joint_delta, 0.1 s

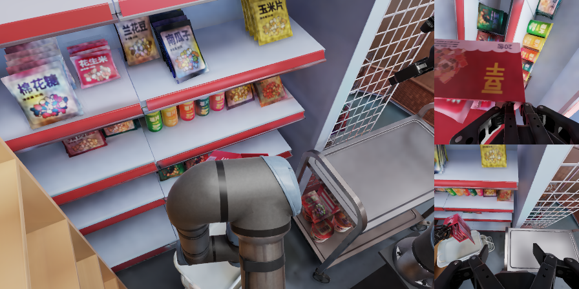R joints -71 -54 -111 -77 82 16, 379 -411 475, 50 1 -87, 2 -100 0, 88. L joints -110 -136 -130 66 87 -114, 532 14 119, 87 -36 -35, 45 26 86, 13. Camera 10 327 1024, 55 -27 -79, -44 -90 1

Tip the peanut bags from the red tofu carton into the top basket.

L579421480653302707487
